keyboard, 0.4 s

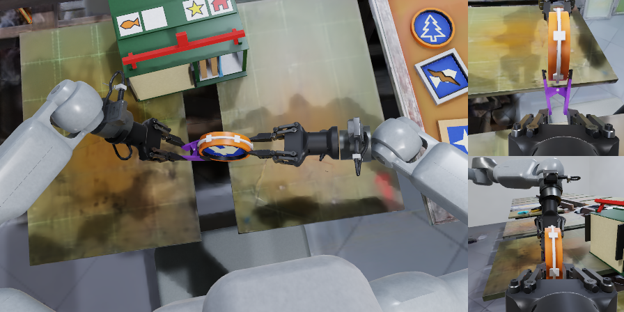R 32 1019 272, -97 25 2, 5 9 100, 27. L -114 1078 274, 66 74 -10, -4 -10 -99, 30. Camera 1153, 0 97 24, 100 0 0

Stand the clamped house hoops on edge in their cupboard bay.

R> x27 L> z27
